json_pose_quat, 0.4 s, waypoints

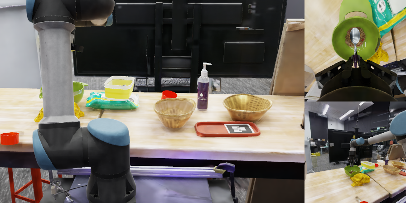R 577 203 142, -25 25 -93, -71 -71 0, 15. Camera -909 17 563, 93 -14 -35, -15 -99 0
{"arm": {"position": [0.577, 0.203, 0.142], "rotation": [0.069, -0.908, 0.378, 0.168], "gripper": 0.015}}

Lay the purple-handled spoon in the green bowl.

{"arm": {"position": [0.575, 0.201, 0.078], "rotation": [0.068, -0.909, 0.376, 0.169], "gripper": 0.000}}
